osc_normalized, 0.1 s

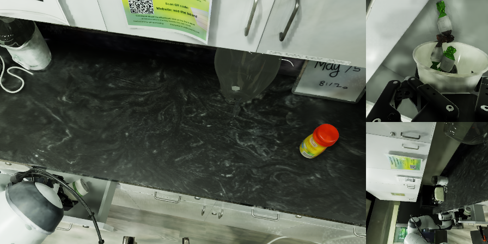R 383 343 -107, 8 -34 -94, 86 49 -10, 77. Camera 160 -94 1026, 44 0 -90, 1 -100 1

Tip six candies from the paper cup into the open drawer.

[-0.001, -0.002, 0.000, 0.000, 0.000, 0.000, -0.72]
